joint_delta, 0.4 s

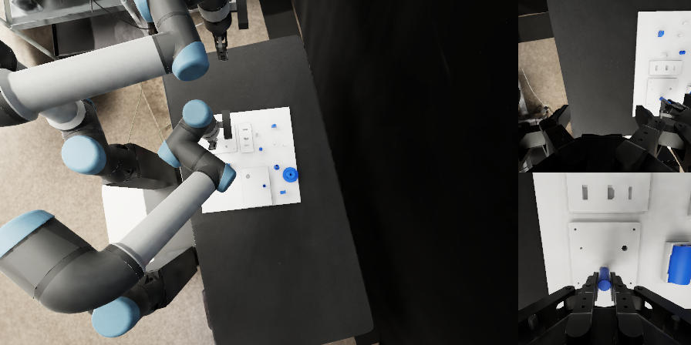R joints -140 -60 98 -128 -90 48, 394 249 66, 0 0 -100, -14 -99 0, 15. L joints -172 -84 92 -98 -90 16, 510 454 301, 0 0 -100, -15 -99 0, 85. Camera 500 -19 1081, 2 9 -100, 97 -25 0

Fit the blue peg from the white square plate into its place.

R500503501496500500485 L500500500500500500501
